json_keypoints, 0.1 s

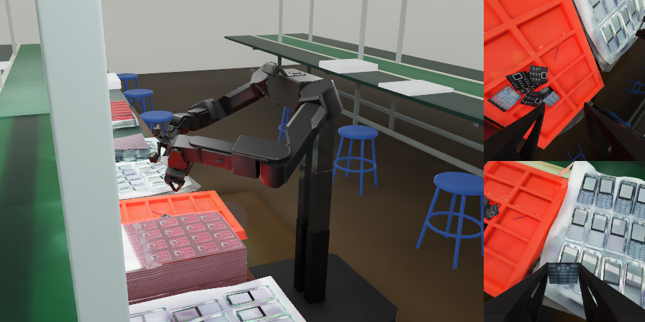R 587 -189 135, 52 22 -83, 35 -94 -3, 47. L 611 121 162, -6 -45 -89, -57 -72 40, 62. Base. Camera 1007 1655 812, -36 -87 -34, -93 38 0
{"right": {"points": [525.3, -215.4, 233.8, 575.6, -157.8, 135.5, 599.0, -220.3, 133.6]}, "left": {"points": [617.3, 175.5, 268.5, 587.2, 91.8, 178.1, 634.0, 150.5, 145.3]}, "base": [0.0, 0.0, 0.000]}

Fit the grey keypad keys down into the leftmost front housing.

{"right": {"points": [536.2, -215.1, 231.4, 585.6, -170.7, 126.8, 600.9, -230.5, 126.9]}, "left": {"points": [623.3, 174.4, 262.0, 593.9, 99.4, 163.8, 641.9, 161.3, 137.1]}}
